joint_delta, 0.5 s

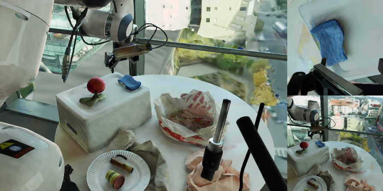R joints 13 38 7 -93 3 146 -38, 700 272 253, 17 19 -97, -81 59 -3, 87. Camera -61 -297 714, 73 43 -53, 51 -86 0

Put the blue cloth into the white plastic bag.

R450680549786503346298501
